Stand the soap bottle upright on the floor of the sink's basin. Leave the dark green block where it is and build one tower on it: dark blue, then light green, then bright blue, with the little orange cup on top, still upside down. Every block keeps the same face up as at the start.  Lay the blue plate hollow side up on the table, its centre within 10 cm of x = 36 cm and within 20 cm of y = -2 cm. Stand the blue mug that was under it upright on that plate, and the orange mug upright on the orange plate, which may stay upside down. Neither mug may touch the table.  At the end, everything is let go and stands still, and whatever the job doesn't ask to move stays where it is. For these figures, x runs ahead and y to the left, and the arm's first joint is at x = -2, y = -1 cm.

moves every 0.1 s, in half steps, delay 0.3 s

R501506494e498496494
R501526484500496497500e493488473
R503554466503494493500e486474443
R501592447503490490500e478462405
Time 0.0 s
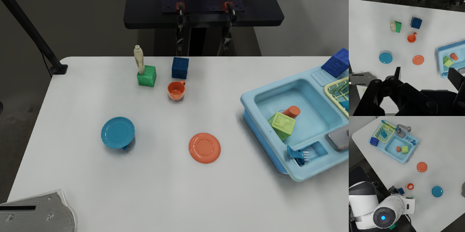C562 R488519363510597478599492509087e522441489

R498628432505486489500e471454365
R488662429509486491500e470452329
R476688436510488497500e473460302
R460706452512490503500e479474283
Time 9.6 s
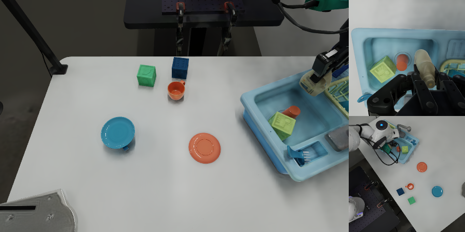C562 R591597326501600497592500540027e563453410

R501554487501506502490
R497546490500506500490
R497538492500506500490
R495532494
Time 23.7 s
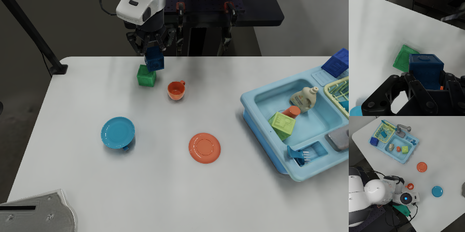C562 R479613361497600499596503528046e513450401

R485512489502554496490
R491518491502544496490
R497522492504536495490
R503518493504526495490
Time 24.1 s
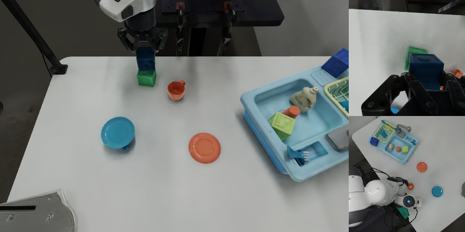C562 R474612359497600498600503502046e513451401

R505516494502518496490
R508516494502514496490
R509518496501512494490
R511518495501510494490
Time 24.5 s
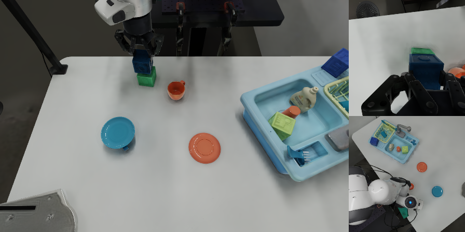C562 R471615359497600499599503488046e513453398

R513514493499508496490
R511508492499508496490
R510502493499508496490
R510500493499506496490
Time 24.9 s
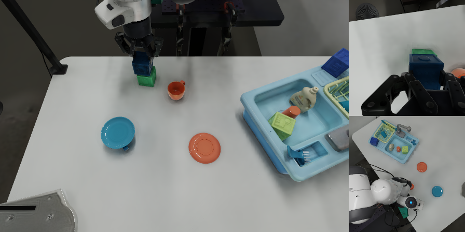C562 R471617359498600500599502486046e512455396

R510500493499506496490
R511500495499506496490
R511500495500506497490
R510500497
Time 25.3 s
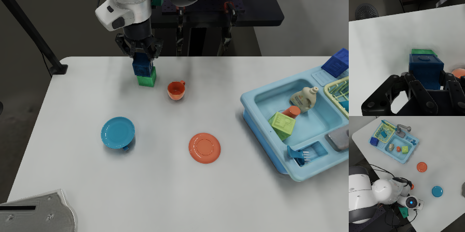C562 R471618358498600500599502485046e512456396

R509500499
R506500501
hold
hold
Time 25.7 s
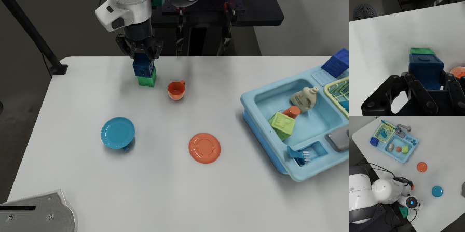C562 R472618358499600500599501483046e512456396

hold
hold
R497500502
R497500502
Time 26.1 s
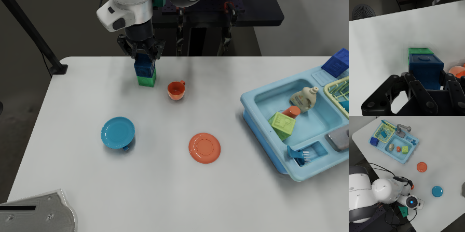C562 R473618357500600500598500483046e513456396

hold
hold
hold
hold
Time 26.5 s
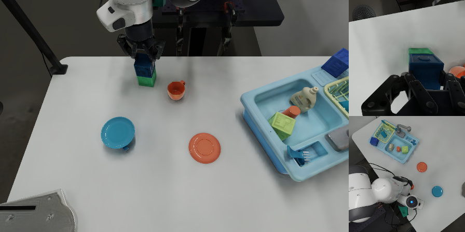C562 R473618358499600500598501482046e513456396

hold
R500498500500498500526
R500498500500498500526
R500498500500498500526
R500498500500498500520
R500476500500500500510
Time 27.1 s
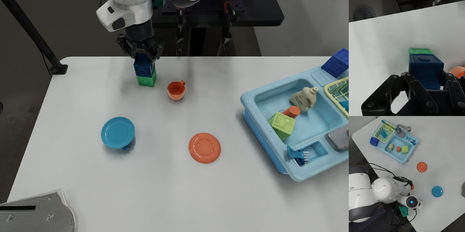C562 R473618358499600500598501482049e513456395

R502456499
R520416490
R540380481
R567376473496504498500
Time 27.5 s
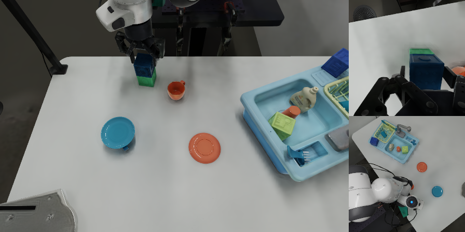C562 R472617358499600501598501482072e514455396

R590386474495508496500
R601414479496510495500
R598440481498510494500
R594460479499510496500
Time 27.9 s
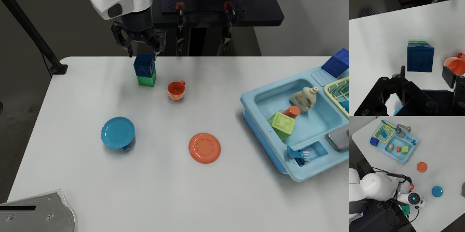C562 R475605353497600501598503482071e522449402

R587472477499510498500
R584478473499510498500
R585482471499510498500
R583484467499510498500
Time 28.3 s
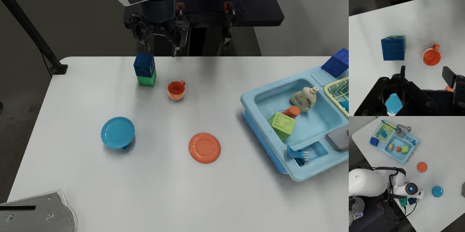C562 R489596347499600500597501477071e528443410

R582484463499510498500
R581488458499508498500
R582494456499508498500
R582502456502508499500
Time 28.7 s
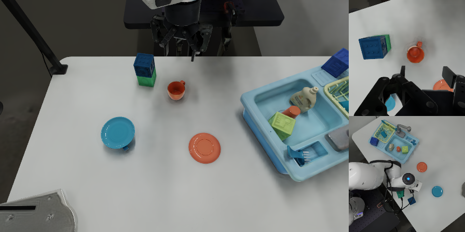C562 R502595342499600500596501473071e533443411

R580510454502510499500
R579516452501510502500
R580522450501510502500
R582524450500510500500
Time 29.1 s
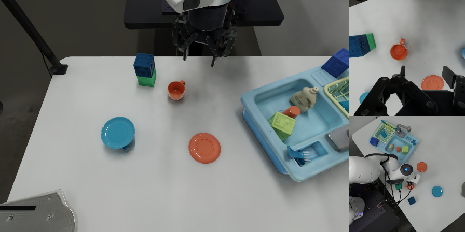C562 R514594337500600499595500469071e537443411

R582526450502510499500
R582526450502512499500
R583526447502512499500
R583526447502512499500
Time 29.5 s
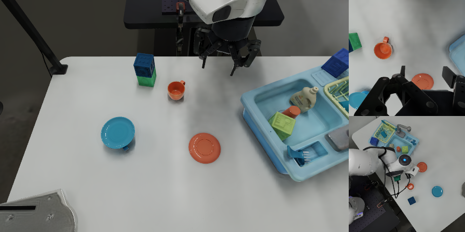C562 R526595330499600499594501465071e542446409

R586526448502512499500
R586528448502512499500
R587528449500510497500
R587528449500510497500
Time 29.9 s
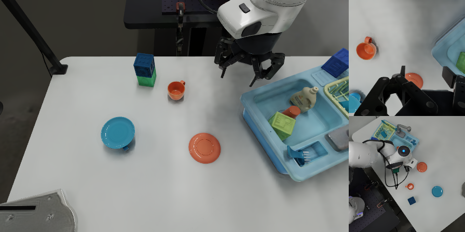C562 R538598324499600500592501461071e548450405

R587528449500512497500
R587528449502512499500
R584528452502512499500
R562526463502508499500
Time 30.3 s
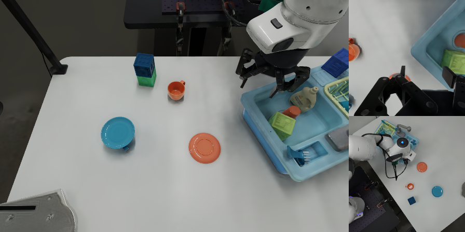C562 R551600317499600500590501457071e555454402

R554524466500508497500
R548522470502508496500
R547520473502508496500
R544518475502508496500
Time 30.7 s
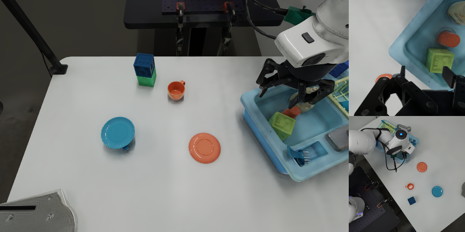C562 R562602311498600499589501454071e560459400

R534516483502506496500
R531516488502506496500
R527514490502506496500
R527514490502506496500
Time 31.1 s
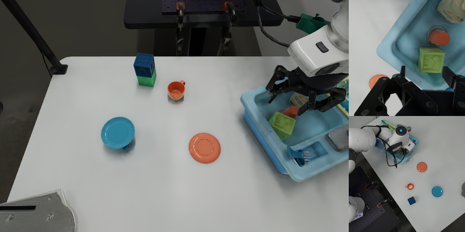C562 R567603308498600499588501452071e563462398

R529514489502504496500
R529514489502504496500
R529514489502504496500
R523514494502504496500
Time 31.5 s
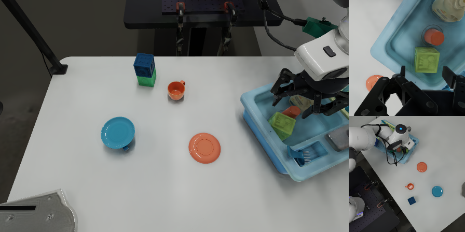C562 R569604306498600499587501451071e564464398

R518512497502504496500
R514512499502504496500
R513510501502504496500
R513510501502504496500
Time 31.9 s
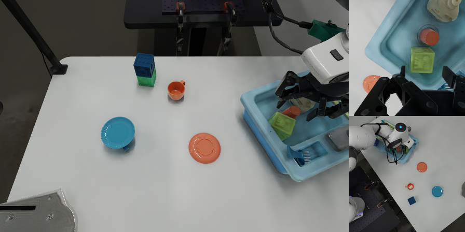C562 R572604305498600499587501451071e565465397

R513510501
R510508500
R504506499
R500504497
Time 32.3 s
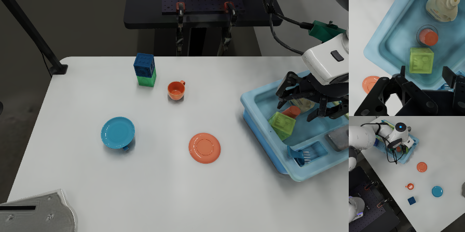C562 R572605305498600499587501450071e565466397

hold
hold
hold
hold
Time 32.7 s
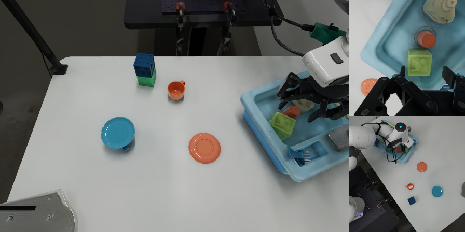C562 R573606305499600500586501449071e565467396

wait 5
R500518503
R500540503
R498538501
R498548497
R497548490
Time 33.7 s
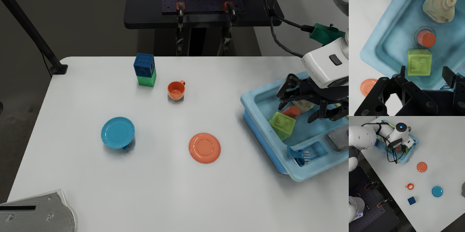C562 R574607305500600500586501449071e565467396

R498546487
R497542485493498500500
R497536482493496500500
R498526484493496500500
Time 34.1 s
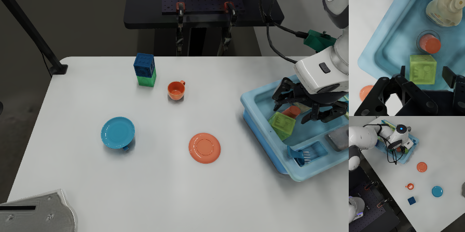C562 R574612307500600503585502448071e566470394

R498522484494496499500
R498522484494496499500
R498522484494496499500
R497526485493496500500
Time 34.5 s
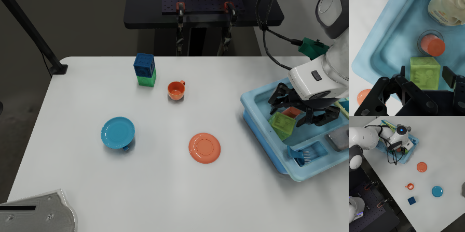C562 R573617307499600503585502448071e566473392

R497520485493496500500
R498516487493496500500
R498510487492496499500
R498506487493496497500
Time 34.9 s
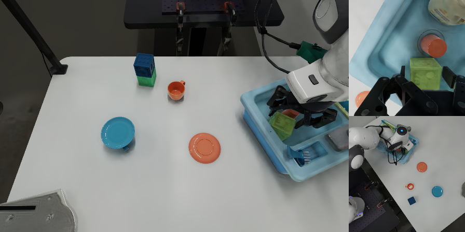C562 R573619307499600503585502447071e567475391

R498504487494496499500
R496504488494496499500
R497504490494496499500
R498504494496496501460
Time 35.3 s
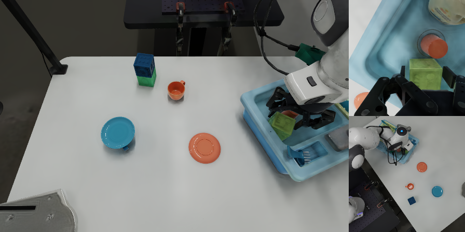C562 R574621306499600503585502447071e567476391

R499504498498498501460
R500502500500500500460
R500500500500500500460
R500498500500500500460
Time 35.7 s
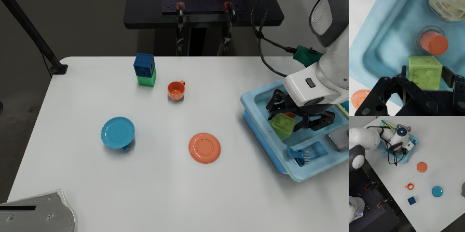C562 R573621305500600500586500449063e567476390

R501500502500500500460
R501500502500500500460
R510480500500500500460
R518462501
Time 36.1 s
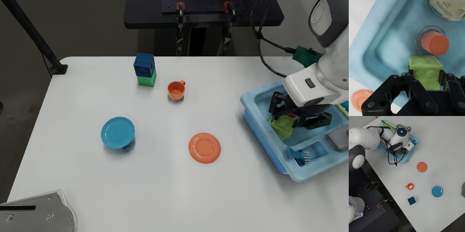C562 R573621305500600500586500449046e567476390

R518416504
R513374508
R486354525503498500490
R455348547507496503490
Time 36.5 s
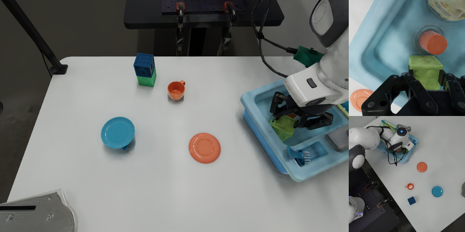C562 R574620304500600499586500449046e567475391

R427380570508494504490
R411412582510492503490
R406444588510490503490
R406462588510490503490
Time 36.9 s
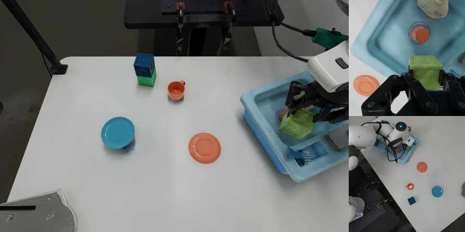C562 R574604301501600496587498451046e565467396

R408472584507492503490
R408476577504492502490
R408476571501492502490
R410476570501490502490
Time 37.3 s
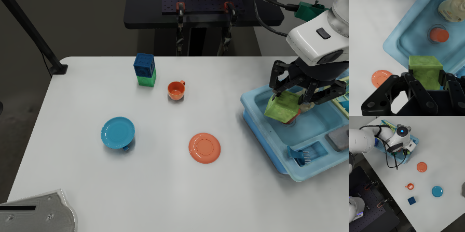C562 R562597309500600499589499454046e559457401

R410476570500490500490
R412476569500490500490
R413476568500490500490
R413476568502490499490
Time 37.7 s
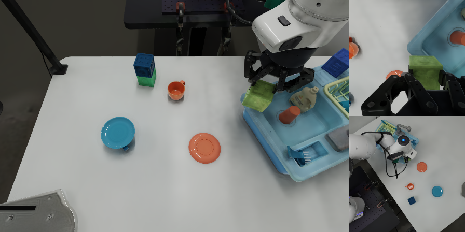C562 R549597316499600500590500457046e554453404

R415478567502490499490
R417478566500490500490
R417478566500490500490
R418478564500488500490
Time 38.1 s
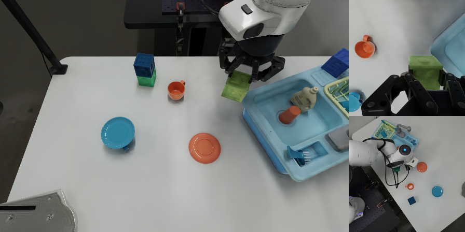C562 R536596323499600500592501461046e548449406

R420478563499488498490
R420478563499490498490
R420478563500490497490
R421478562500490497490
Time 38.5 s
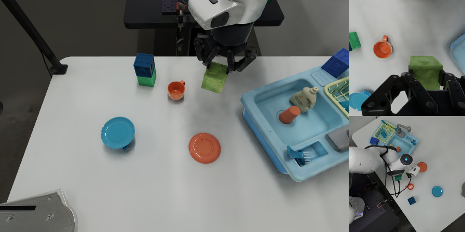C562 R523596330499600500594501465046e543447407

R421480562499490498490
R423480561499490498490
R423482561499490498490
R425480560499488498490
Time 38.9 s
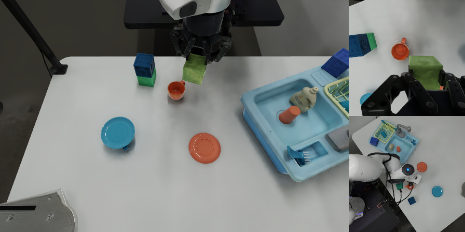C562 R510596337499600500595501469046e537444409

R423480558499488498490
R425480557499490498490
R425484557499490498490
R425486557499490498490
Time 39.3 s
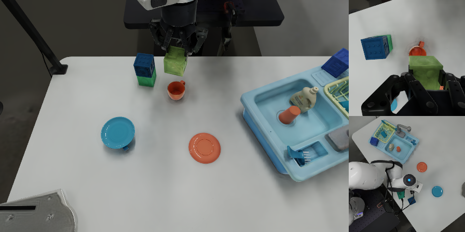C562 R497596344499600501596501473046e532443410

R428492554499490498490
R436496551499490498490
R453496541498492497490
R468508531498494497490
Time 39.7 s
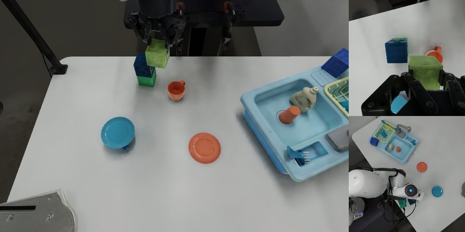C562 R484596351499600501597501477046e527442411

R479516522
R487522517
R486524515
R488522514
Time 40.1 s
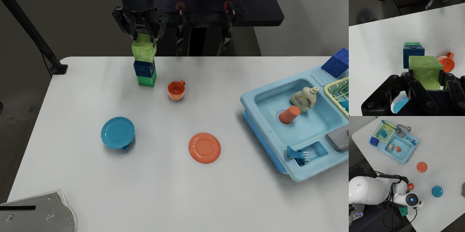C562 R475597356500600501598500481046e523443411

R490516510
R494514505
R496516501
R498518497
